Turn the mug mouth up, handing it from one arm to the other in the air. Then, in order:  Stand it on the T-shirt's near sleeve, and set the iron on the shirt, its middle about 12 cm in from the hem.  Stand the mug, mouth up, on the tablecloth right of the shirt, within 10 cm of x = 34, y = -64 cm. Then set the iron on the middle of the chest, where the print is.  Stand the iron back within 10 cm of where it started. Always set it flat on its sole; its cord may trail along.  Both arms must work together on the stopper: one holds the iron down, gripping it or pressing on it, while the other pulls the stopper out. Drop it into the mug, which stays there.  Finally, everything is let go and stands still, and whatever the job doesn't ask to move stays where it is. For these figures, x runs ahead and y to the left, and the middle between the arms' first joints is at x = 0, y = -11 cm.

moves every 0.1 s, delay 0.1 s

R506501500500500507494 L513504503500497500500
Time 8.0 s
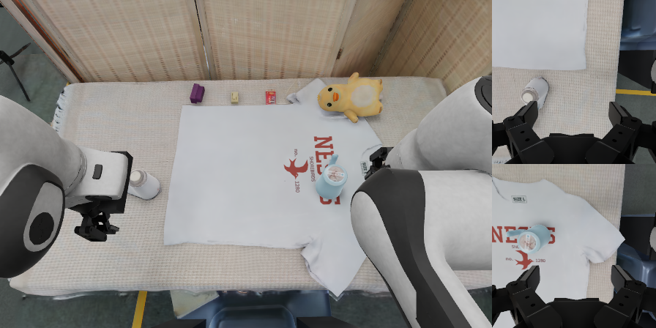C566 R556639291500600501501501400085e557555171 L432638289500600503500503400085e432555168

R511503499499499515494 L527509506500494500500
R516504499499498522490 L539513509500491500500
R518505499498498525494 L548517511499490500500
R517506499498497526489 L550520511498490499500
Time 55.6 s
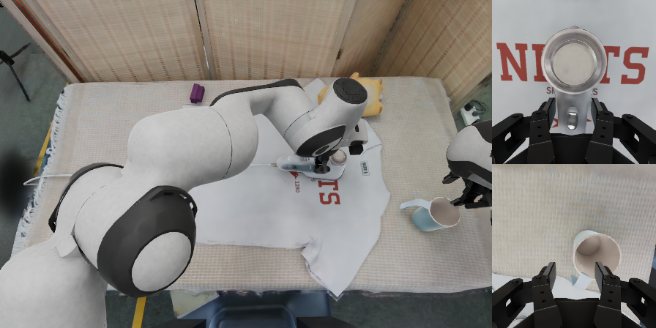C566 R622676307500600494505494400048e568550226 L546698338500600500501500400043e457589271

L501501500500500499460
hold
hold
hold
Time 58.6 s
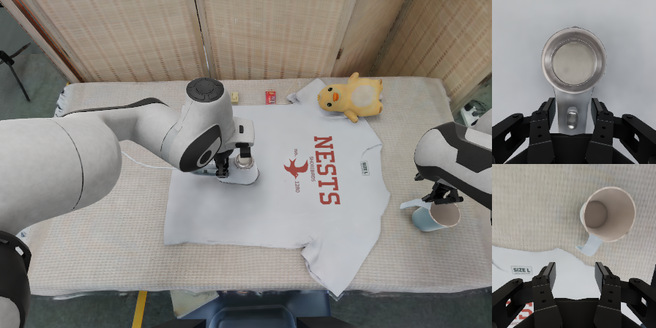C566 R603676309498600493506494400048e565549222 L477690332501600498502498400043e427560249

R454496503501502497500 L458483502503501501490e502484472
R454496503502502497500 L458483502503501501490
R455497504502501496500 L458483503503501501490
R455497504502501496500 L456483504504501501490
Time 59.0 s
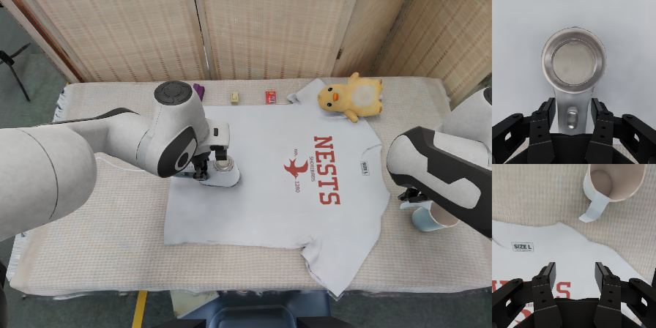C566 R589675310497600494505494400048e563548219 L463690330502600497502497400043e425557244

R454497505502501497500 L455484505504501501490
R455497505502502497500 L455485505503501501490
R455498505502502497500 L455485505503501501490
R454498506502502497500 L456485506503501501490
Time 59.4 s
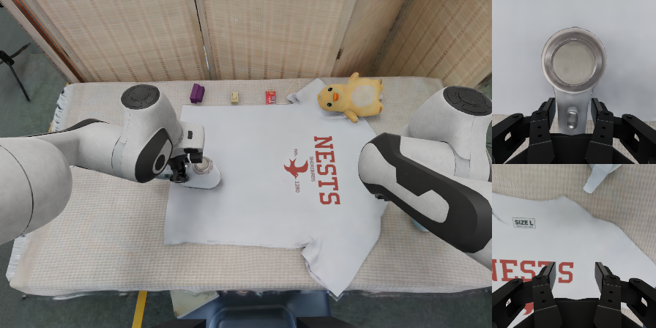C566 R573675312498600494506494400048e560548217 L446690328502600498502498400043e424555239

R453498506502502498500 L457485506503501502490
R453498506502502498500 L457485506503501502490
R452498506502502499500 L457485506503501502490
R452498507502503499500 L457485507503501501490
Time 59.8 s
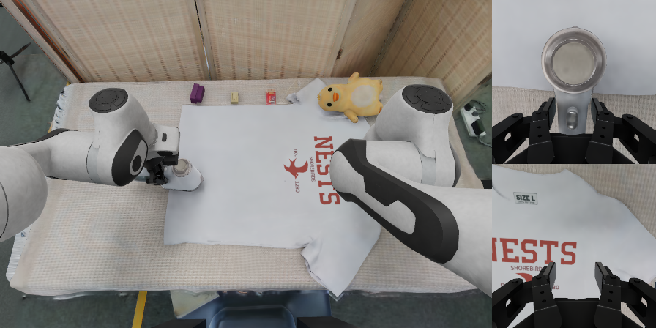C566 R559675313500600494506494400048e558547216 L432690327502600498503498400043e421554237

R451498507502503499500 L456485507503501501490
R451498508502503499500 L456485507503502501490
R451498509502503500500 L455485507503502501490
R451498511502503500500 L456485507502502501490
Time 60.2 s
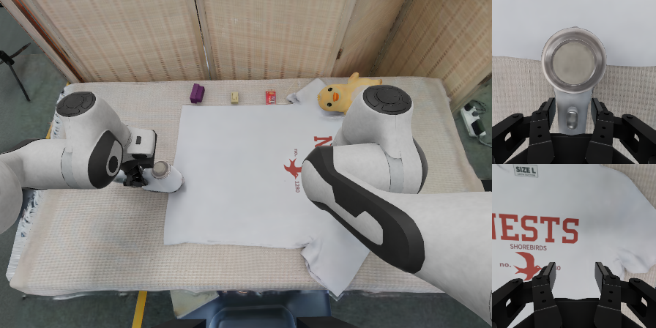C566 R546674313500600495506495400048e556547216 L419690326502600498503498400043e419554235

R452498513502503500500 L458487508
R451499514501503500500 L459488509
R450501515501503500500 L471499516504501502490
R450503515 L481510524507501502490
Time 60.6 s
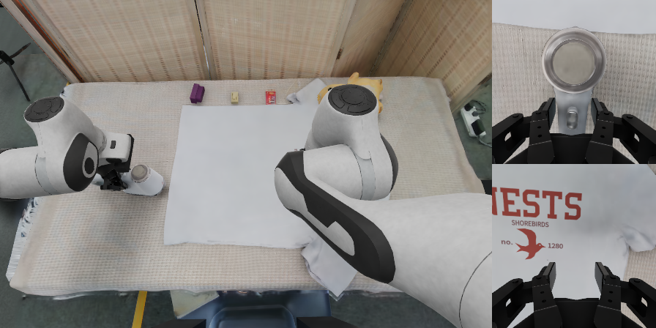C566 R531673314499600497505497400048e554548217 L404690324502600499503499400043e416554234

R449503515 L493515524506502502490
R449503515 L500517520504501501490
R449503515 L504514517
R449503514500503499500 L504509516
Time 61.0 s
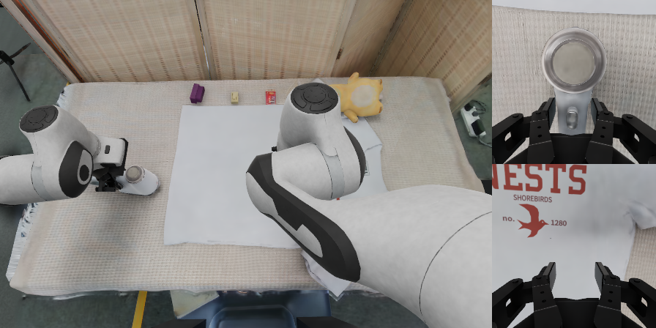C566 R519673315499600497505497400048e551548220 L401695325501600503501503400043e412556237

R449503514500503499500 L503504517e501506512
R449503514500503499500 L502501517e503505511
R449503514 L501500517
R449503514 L502500517
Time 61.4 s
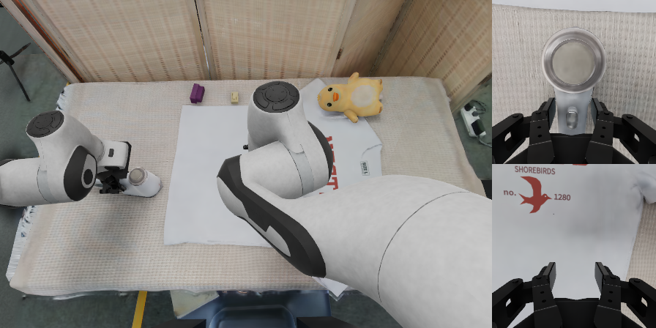C566 R502672317498600499504499400048e547550225 L401699326501600503501503400043e411557239

R450503514499502498500 L503500511499500501490
R450503514499502498500 L504500505497500500490
R451503513499502497500 L504500505497500500540
R451502513499502497500 L504500505497500500540
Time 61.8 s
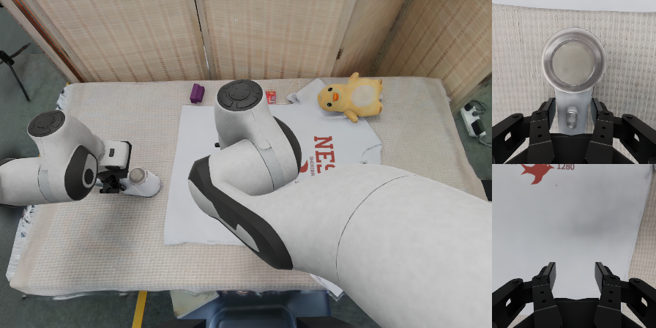C566 R489672318497600499504499400048e544551229 L401699326501600503501503400043e411557239

R452502514499502496496 L504500505497500500540
R452502514500502496500 L504500506497500500534
R453503515500502496500 L503499507498500500525
R453504515500502496500 L502499508499499500516
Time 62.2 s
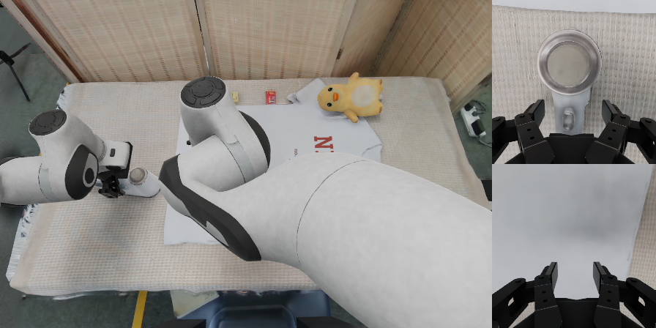C566 R475672319496600499504499400044e540554235 L402699325501600501500501400073e412558239

R453504515500502495500 L504500507499499492507
R452504515500502495500 L506501504499499484500
R451503515500502495500 L508501502500500477500
R451503516501502495500 L506500501500501473500
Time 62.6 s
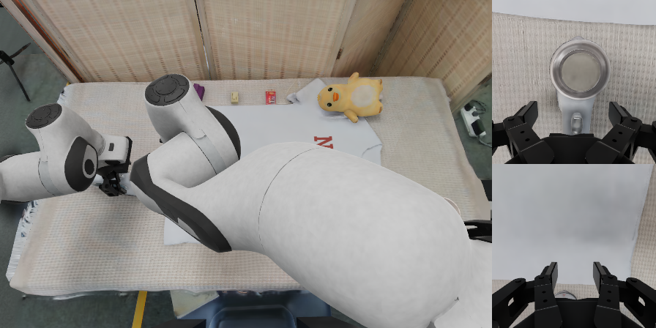C566 R461671320496600498503498400044e534557240 L404698327509600500503499400085e410558240

R451504516501502495500 L505500500501502472500
R451505517501502496500 L506499501501502472500
R451507517501502496500 L508499503502502471500
R451508517501502495500 L509498504502502471500
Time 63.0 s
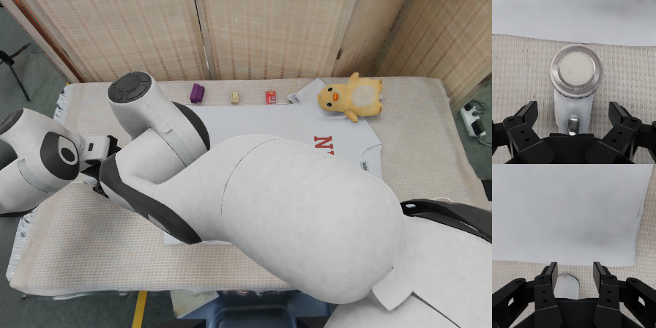C566 R447671321496600498503498400044e528562245 L407698326535594499503498400085e402561239

R451511517501502495500 L510498505502502471500
R451513518502502495500 L509498505502501471500
R453515518502502495500 L506498506503501478500
R459515517502502495500 L503499506504500486500
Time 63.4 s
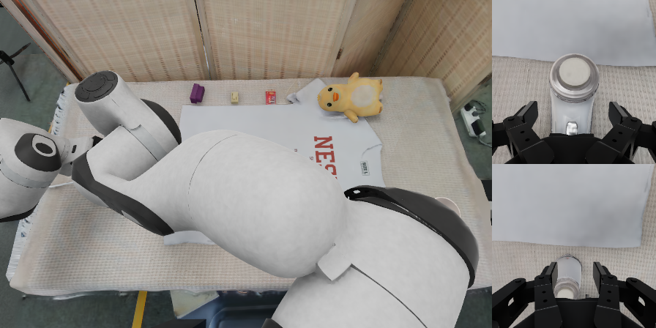C566 R431673322496600498503498400044e520570250 L410697326561579499502497400085e391567240

R465514516502502495500 L502498506504500493500e489507500
R477511515502502496500 L502496504503501497500e497502499
R481509514502502496500 L501495502503501498500
R484507513503502495500 L500495501
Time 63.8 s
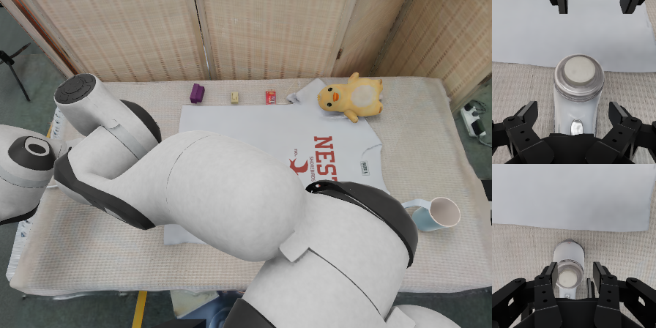C566 R423676324496600497503497400044e515576254 L410698327566575500502498400085e387570240

R485506512503502495500 L499497500
R485506510503502495500 L498498498
R486506510503502495500 L498499497
R488507510503502495500 L498499497
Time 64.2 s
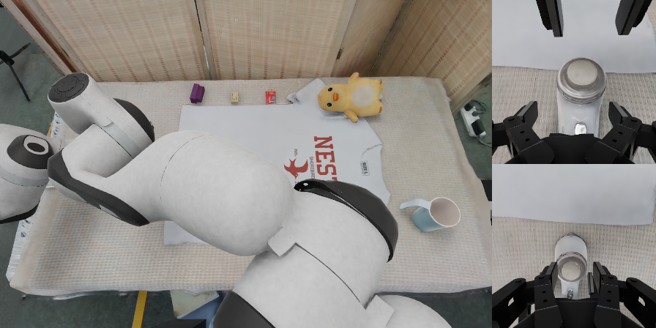C566 R419677325496600496503497400044e512580255 L410697328566575502502501400085e387570240

R489507510503502495500 L500500497
R489507510503502495500 L501500497
R492506509503502495500 L502501497499500501460
R494505509504502495500 L502501497499500501460
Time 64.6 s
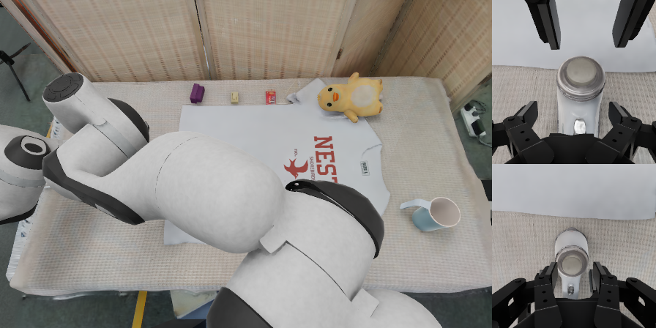C566 R416678325496600496503496400044e511582256 L410697328567574502502501400082e386570239

R497504508504502495500 L501501498499500501460
R499503507504502495500 L500500499500500501460
R499503507504502495500 L499500500500500501460
R499503507504502495500 L499500500500500501460
